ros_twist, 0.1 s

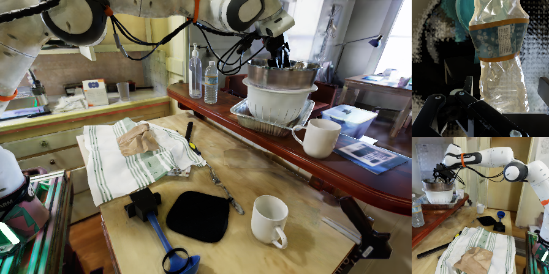R 880 -32 356, 56 -1 -83, 73 48 49, 79. Camera 291 -580 483, 40 79 -47, 90 -44 3

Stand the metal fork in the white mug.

twist: {linear: {x: -0.006, y: -0.003, z: 0.081}, angular: {x: -0.04, y: -0.11, z: -0.01}}
gripper: {position: 0.078}
